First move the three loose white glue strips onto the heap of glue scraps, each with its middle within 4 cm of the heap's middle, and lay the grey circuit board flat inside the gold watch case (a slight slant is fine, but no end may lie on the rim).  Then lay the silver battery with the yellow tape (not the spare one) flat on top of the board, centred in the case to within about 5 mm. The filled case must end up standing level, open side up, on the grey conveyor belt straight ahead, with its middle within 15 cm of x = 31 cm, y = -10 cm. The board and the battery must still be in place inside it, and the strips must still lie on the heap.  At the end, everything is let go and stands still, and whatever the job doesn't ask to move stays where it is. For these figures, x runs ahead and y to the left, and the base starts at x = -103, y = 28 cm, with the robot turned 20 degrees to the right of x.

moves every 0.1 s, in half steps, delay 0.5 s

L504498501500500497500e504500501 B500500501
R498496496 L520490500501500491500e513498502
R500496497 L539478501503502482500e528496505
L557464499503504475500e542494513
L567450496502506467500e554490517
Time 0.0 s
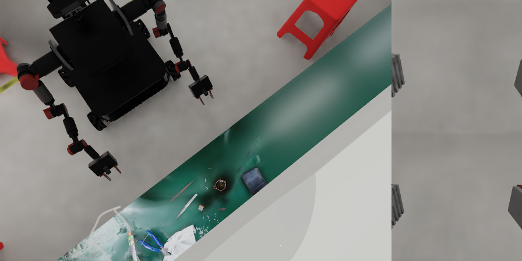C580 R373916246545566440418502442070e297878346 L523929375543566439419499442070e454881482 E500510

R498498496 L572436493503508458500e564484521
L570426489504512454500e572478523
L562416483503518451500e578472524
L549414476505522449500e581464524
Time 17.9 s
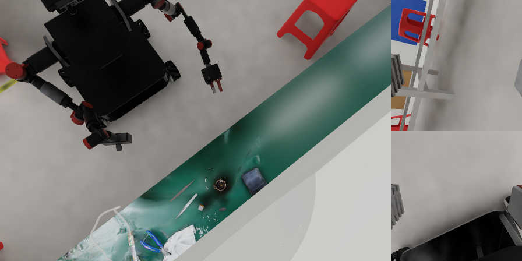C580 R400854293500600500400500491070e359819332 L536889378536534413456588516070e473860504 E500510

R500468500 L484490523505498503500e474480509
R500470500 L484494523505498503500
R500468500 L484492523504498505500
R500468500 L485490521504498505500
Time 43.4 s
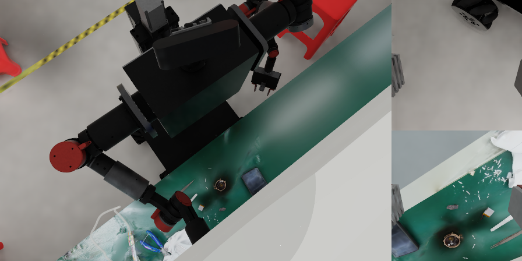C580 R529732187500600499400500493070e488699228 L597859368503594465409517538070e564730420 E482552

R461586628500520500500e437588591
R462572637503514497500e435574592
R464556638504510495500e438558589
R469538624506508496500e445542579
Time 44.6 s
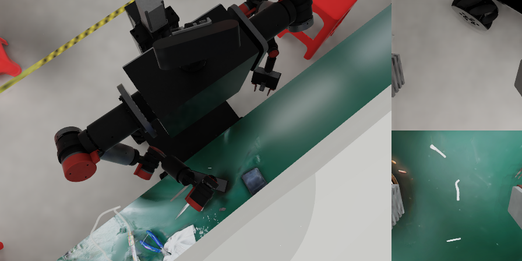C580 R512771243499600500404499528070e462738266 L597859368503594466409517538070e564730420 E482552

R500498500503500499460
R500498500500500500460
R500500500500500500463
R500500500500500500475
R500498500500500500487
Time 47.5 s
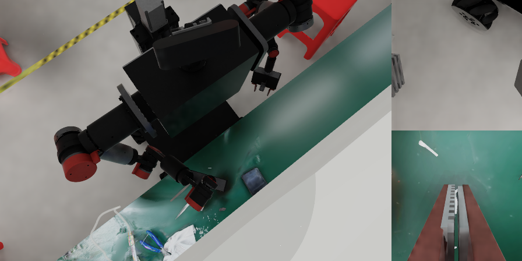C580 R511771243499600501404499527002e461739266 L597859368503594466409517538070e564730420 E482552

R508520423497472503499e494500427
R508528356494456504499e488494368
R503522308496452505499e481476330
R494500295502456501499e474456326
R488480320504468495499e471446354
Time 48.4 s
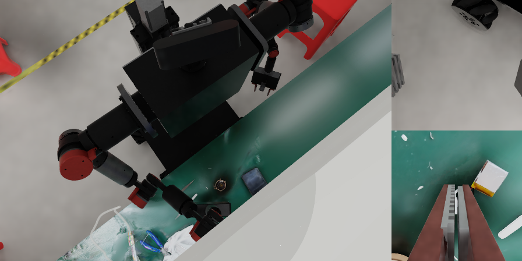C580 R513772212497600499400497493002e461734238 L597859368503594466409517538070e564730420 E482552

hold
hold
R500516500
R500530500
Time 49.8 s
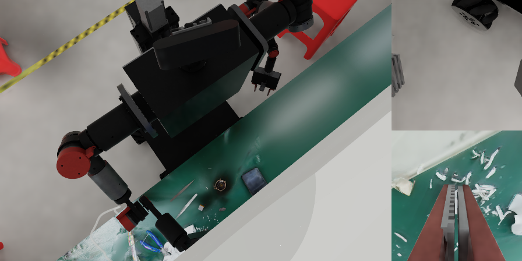C580 R512774192500600501402500482004e457729221 L597859368503594465409517538070e564730420 E482552

hold
R500480500
R500462500
R503474499
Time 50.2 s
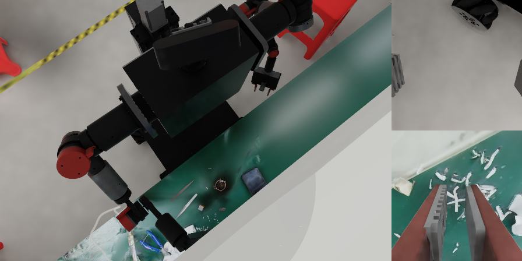C580 R512774192500600501402500482012e457729221 L597859368503594465409517538070e564730420 E482552

R502492501
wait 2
R506496514499496497500e497502503
R522492557497482497500e496508507
R531492613497466497500e494514513
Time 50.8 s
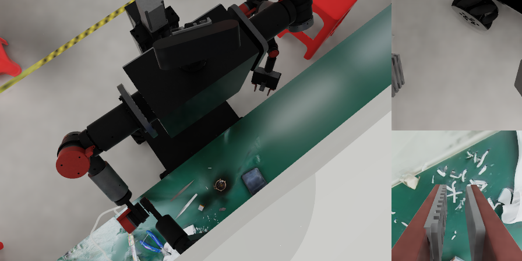C580 R512770191499600500402500482012e458728220 L597859368503594466409517538070e564730420 E482552

R521496656499454497500e491518516
R500506670500448500500e488518517
R478512653503452505500e491514514
R476508601503468505500e495508509
R487502540501488503500e497502503
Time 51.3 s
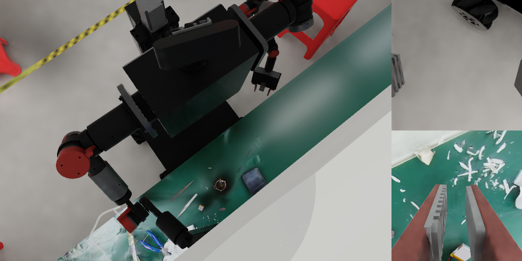C580 R515769200501600499404501474012e457729221 L597859368503594465409517538070e564730420 E482552

R498500506
hold
hold
hold
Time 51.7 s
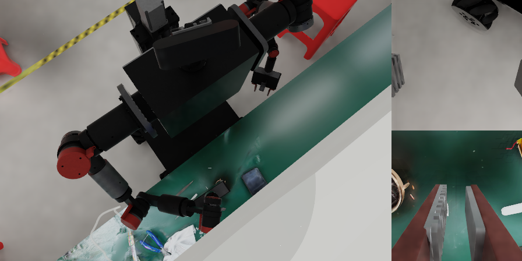C580 R514770232500600500418500443012e455732224 L597859368503594465409517538070e564730420 E482552

R499516502500494500500
R499532502500488500500
R498524499500492500500
R500512500
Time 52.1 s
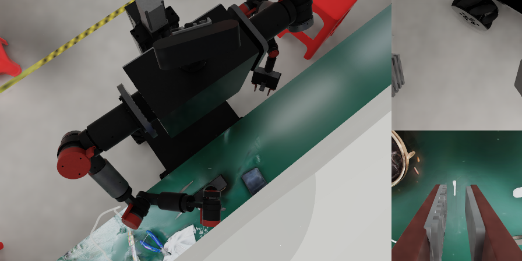C580 R513771235500600501419500441012e455733225 L597859368503594466409517538070e564730420 E482552

R500510500
R500508500
R500504500
R500500500500498500488
R500500500500498500488
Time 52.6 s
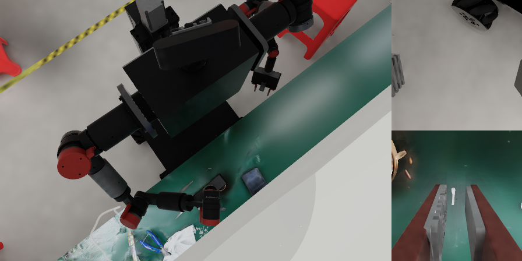C580 R513775234500600501423500437012e453733225 L597859368503594466409517538070e564730420 E482552

hold
hold
hold
hold
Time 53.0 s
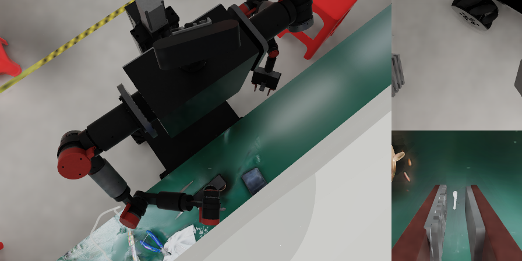C580 R513776235500600501423501436008e452734225 L597859368503594465409517538070e564730420 E482552

R500476500
R500452500
R503466499
R502490501
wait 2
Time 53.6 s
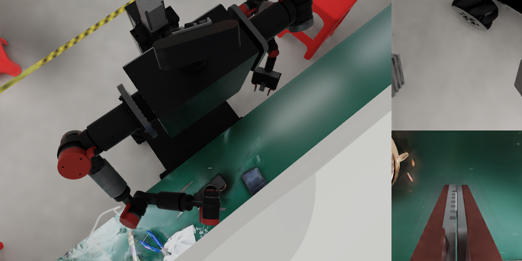C580 R513776235500600501423500436001e453734225 L597859368503594466409517538070e564730420 E482552

R501500484e497496495
R506502435e494490479
R509502381500502500500e490480465
R501502347e487474456
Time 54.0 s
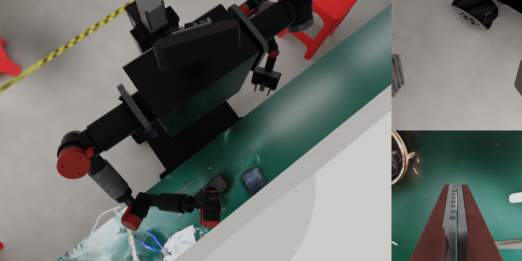C580 R513770234500600500423500436001e455732223 L597859368503594466409517538070e564730420 E482552

R489500343e486472453
R483498364e486474460
R486498412e491482474
R494498467e497492491
R500498494
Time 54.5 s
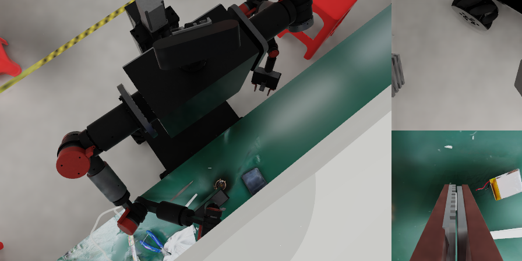C580 R514771217499600501424500436001e453730219 L597859368503594466409517538070e564730420 E482552

hold
hold
hold
R500510500
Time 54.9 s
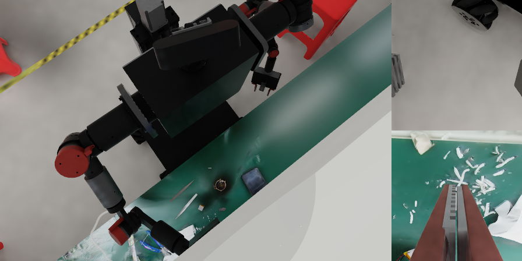C580 R511771194499600501422500437001e451725212 L597859368503594465409517538070e564730420 E482552

R500522500
R499516502
R499506502
R500504500
R501502498500500500514
R500500500500500500512
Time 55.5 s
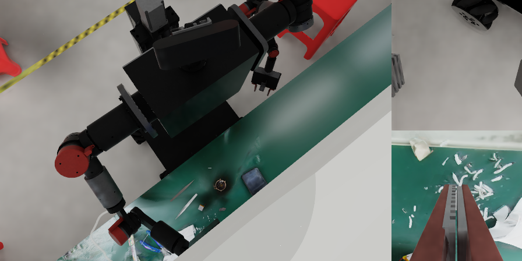C580 R512772193500600501422500437001e451725212 L597859368503594465409517538070e564730420 E482552

R500500500500500500506
hold
hold
hold
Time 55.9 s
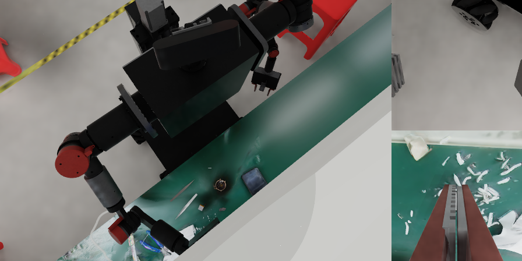C580 R512774194500600501423500437003e450726213 L597859368503594465409517538070e564730420 E482552

R500480500
R500462500
R501472498
R500492500
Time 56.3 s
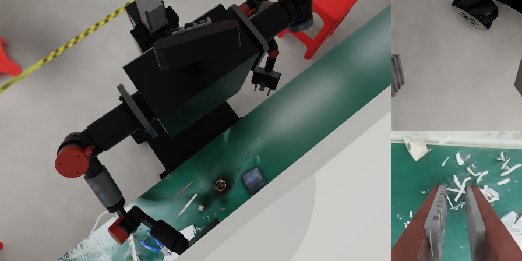C580 R512774194500600501422500437012e450726213 L597859368503594465409517538070e564730420 E482552

hold
hold
hold
hold
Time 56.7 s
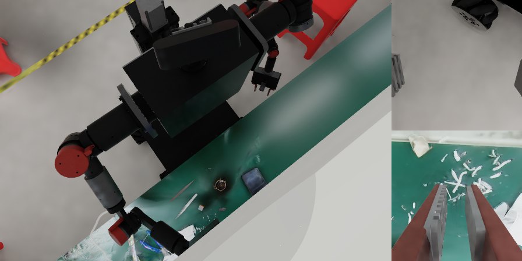C580 R511771193499600501423500437012e451725212 L597859368503594466409517538070e564730420 E482552

R510500526500488500500e504502506
R533502594498462499500e520510523
R547502675498430499500e535516543
R536504730500408500500e543520556
R509502740502404501500e544518560
R485500705502416501500e537514554
R479498630500446500500e523508535
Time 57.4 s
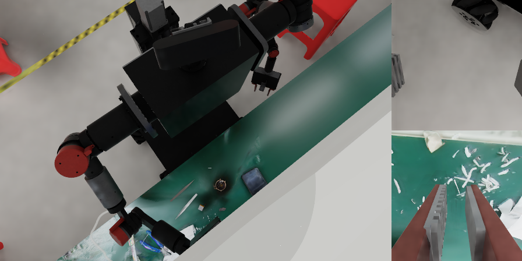C580 R513770198500600500427500431012e453725213 L597859368503594466409517538070e564730420 E482552

R488498551500480500500e510502514
R497498510
hold
hold
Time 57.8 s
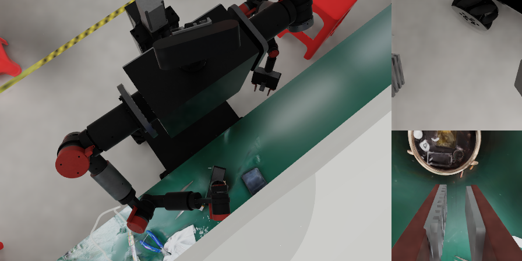C580 R518771243500600500482500402012e460729223 L597859368503594465409517538070e564730420 E482552

hold
R502516501
R502532501
R500524500
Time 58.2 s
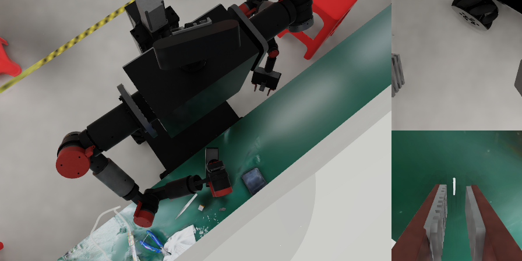C580 R516771255500600500499500400012e462730227 L597859368503594465409517538070e564730420 E482552

R501512498
R500510500
R500508500
hold
R500500500500500500488
R500500500500500500488e499504508
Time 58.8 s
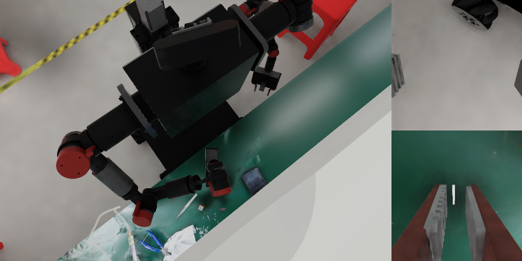C580 R516775255500600500499500400012e461731227 L597859368503594465409517538070e564730420 E482552

Re499504508
hold
hold
hold
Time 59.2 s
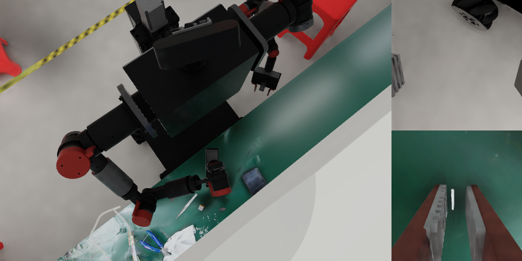C580 R516776255500600501499501400008e460731227 L597859368503594465409517538070e564730420 E482552

R500476500
R500452500
R500466500
R500490500
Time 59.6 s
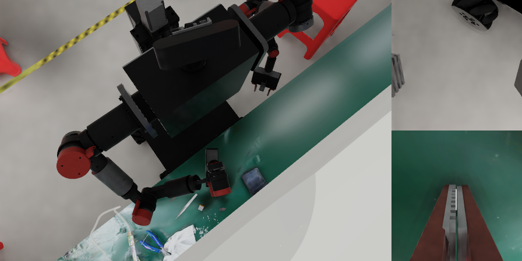C580 R516776255500600501499501400001e460732228 L597859368503594465409517538070e564730420 E482552

hold
hold
R503498490e501498498
R507500464e495498490
R511502432e487496481
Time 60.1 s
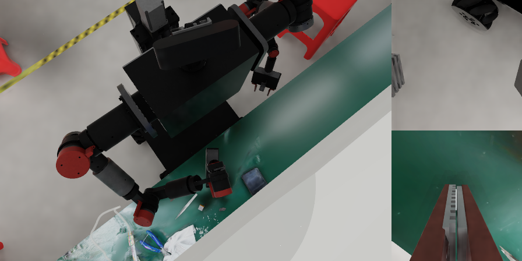C580 R517770255500600500499500400001e462730227 L597859368503594465409517538070e564730420 E482552

R510504398e480494471
R505504373500504500500e476492465
R497502358e472490462
R487500351e470488461
R475500354e470486463
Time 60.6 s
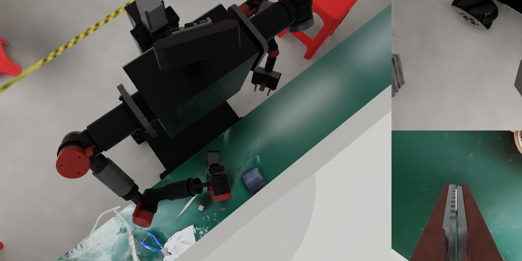C580 R517771250499600501499501400001e461730226 L597859368503594466409517538070e564730420 E482552

R467500366e471488466
R465498388e474488471
R469498414500500500500e480490479
R479498449e487494488
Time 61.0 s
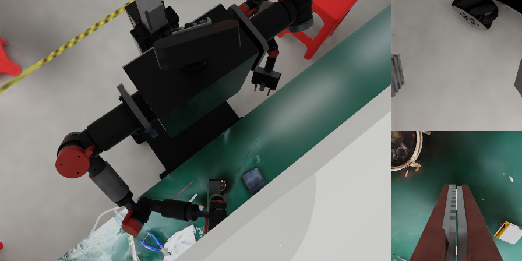C580 R518771223500600501499501400001e456728219 L597859368503594466409517538070e564730420 E482552

R492498480e496496494
R497500497
hold
hold
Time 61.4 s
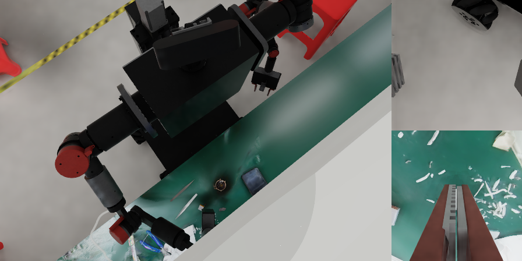C580 R512771197500600501498501400001e450726213 L597859368503594466409517538070e564730420 E482552

hold
R502510501
R502522501
R501516503
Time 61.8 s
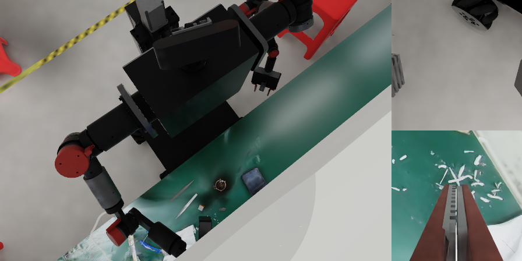C580 R510771193500600501498501400001e449726211 L597859368503594466409517538070e564730420 E482552

R499506502
R500504500
R500502500500500500522
R500500500500500500522
R500500500500500500514
hold
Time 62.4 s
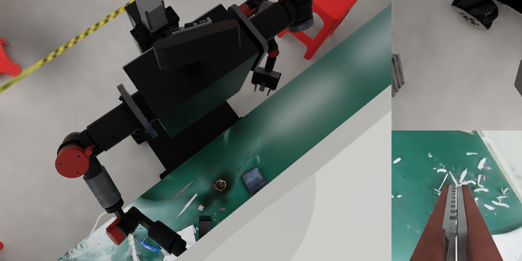C580 R510774193500600501498501400001e448726212 L597859368503594466409517538070e564730420 E482552

hold
hold
hold
R500480500
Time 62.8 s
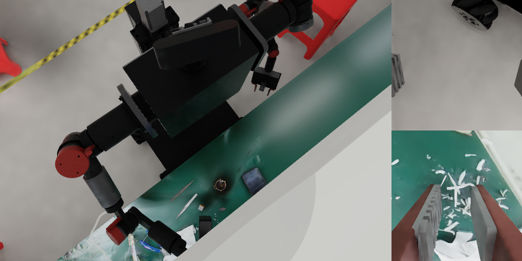C580 R510774193500600501498501400020e448726212 L597859368503594466409517538070e564730420 E482552

R500462500
R501474498
R500492500
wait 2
R526502523500494500500e525498514
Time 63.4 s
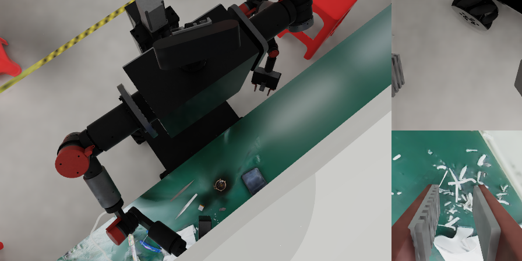C580 R509773193499600501498501400022e448726212 L597859368503594466409517538070e564730420 E482552

R581504576500482500500e571498546
R617502621500472500500e603494573
R596498608500476500500e584492565
R542496551500488500500e538494531
R508498509
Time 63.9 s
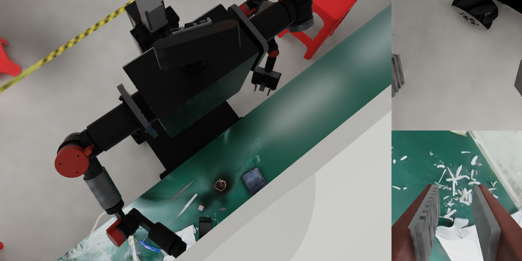C580 R511770193500600500499500400022e451725212 L597859368503594466409517538070e564730420 E482552

hold
hold
hold
R500516500
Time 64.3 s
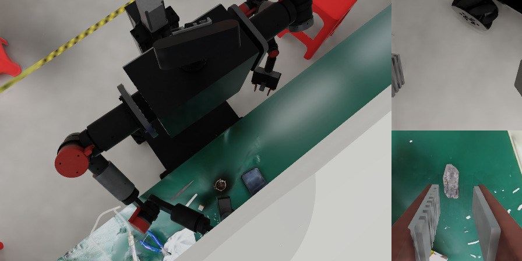C580 R529771213500600501514501401022e466725222 L597859368503594466409517538070e564730420 E482552

R498532499
R496524499
R498512499
R500508500
R500506500
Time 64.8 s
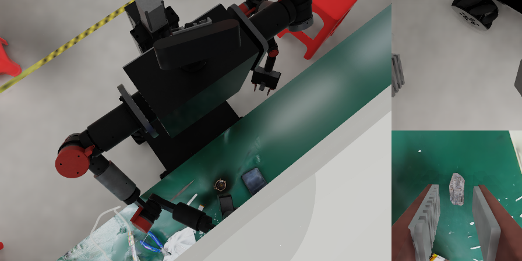C580 R530771213500600501515501401022e467725223 L597859368503594466409517538070e564730420 E482552

R500504500
R500502500500502500478
R500500500500502500478
R500500500500500500487
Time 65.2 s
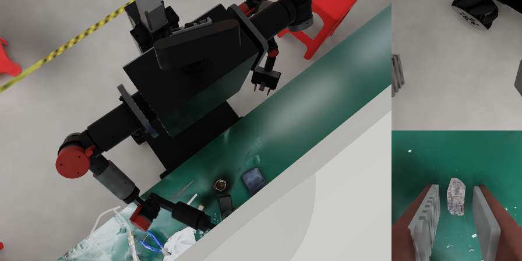C580 R530775213500600501515501401022e465726224 L597859368503594466409517538070e564730420 E482552

R500500500500500500490
R500500500500500500490
R500500500500500500490
R500476500
